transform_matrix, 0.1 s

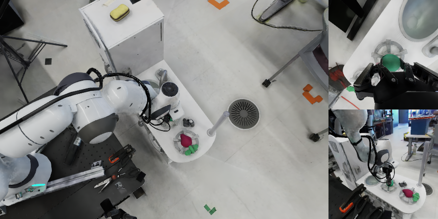R 627 -26 49, 0 -1 -100, 73 68 -1, 58. Camera 386 -348 1366, 17 26 -95, 84 -55 0
matrix: -0.685 0.729 -0.003 0.627 0.729 0.685 -0.006 -0.026 -0.002 -0.006 -1.000 0.049; gripper: 0.058

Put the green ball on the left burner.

matrix: -0.659 0.752 0.002 0.628 0.752 0.659 0.001 -0.028 -0.001 0.002 -1.000 0.047; gripper: 0.087
